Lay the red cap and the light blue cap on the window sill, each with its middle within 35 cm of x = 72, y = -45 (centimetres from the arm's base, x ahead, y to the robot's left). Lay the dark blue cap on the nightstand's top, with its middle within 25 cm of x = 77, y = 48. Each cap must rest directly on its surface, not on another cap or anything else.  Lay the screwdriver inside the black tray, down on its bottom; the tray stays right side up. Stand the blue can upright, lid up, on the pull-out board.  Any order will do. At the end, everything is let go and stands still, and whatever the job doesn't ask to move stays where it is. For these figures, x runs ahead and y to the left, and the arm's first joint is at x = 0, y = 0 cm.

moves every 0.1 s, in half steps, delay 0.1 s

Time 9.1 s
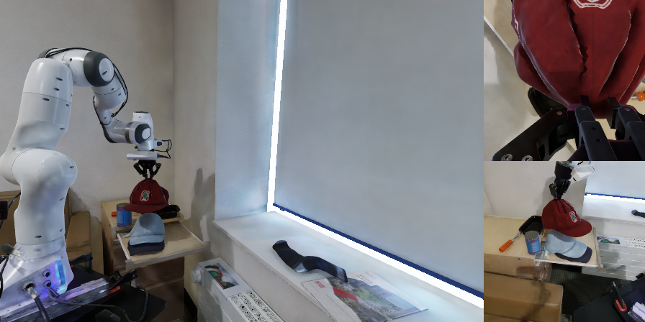C507 R387573584499597525400501494017e374459461

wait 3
R518502494500504500490
R536500487501506498490
R561500477500512497490
R579498468500516497490
R589496461500518497490
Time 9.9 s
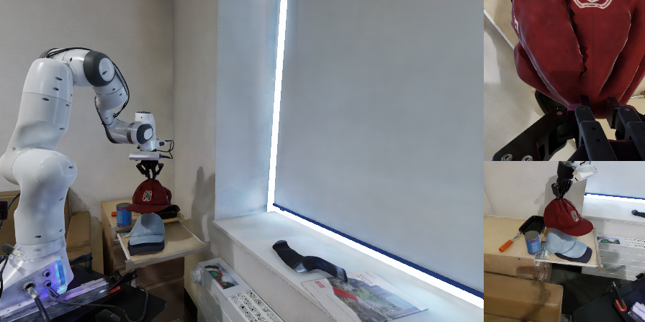C507 R392573583500597526400501497017e375459460

R592492458501520496490
R590492457502520497490
R586492456502520497490
R585492457501520498490
R583492456500520497490
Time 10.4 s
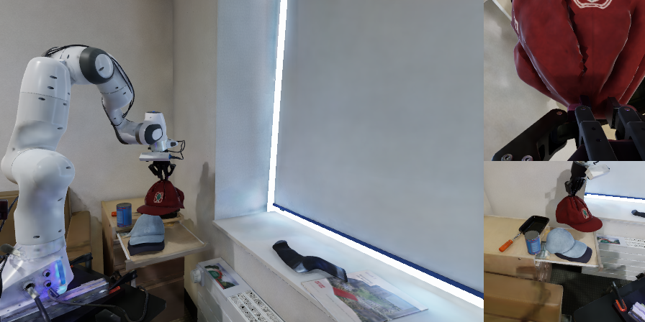C507 R410573577505596526400503509017e377458457

R583492459500520497490
R583494459501520498490
R585494460501520498490
R585494460501522498490
R585494460501522498490
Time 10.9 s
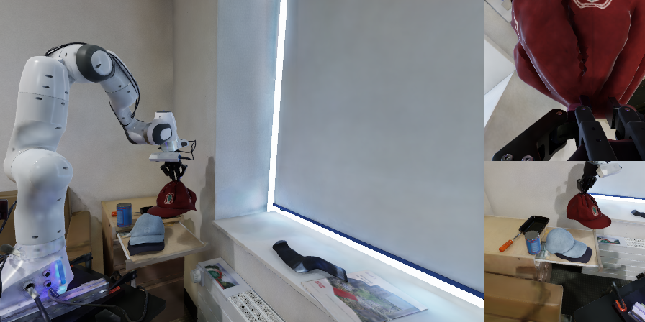C507 R427572570510596526402504520017e379458455

R584494462501522498490
R584494462501522498490
R584494464502522497490
R586492466502522497490
R587492467500522497490
